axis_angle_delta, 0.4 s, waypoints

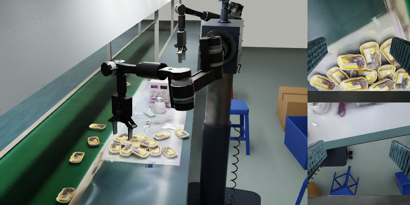R 360 -437 312, -4 2 -100, -3 -100 -2, 84. L 447 434 133, 1 2 -100, 94 -33 0, 84. Base. Camera -137 1807 851, 28 -90 -34, -95 -30 0

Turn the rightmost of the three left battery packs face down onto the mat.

right position: 0.0 0.1 0.0; rotation: 0.50 0.43 0.75 0.1
left position: 0.0 0.0 0.0; rotation: 0.03 0.02 -1.00 0.2
base: 1.4 -1.4 -1.9
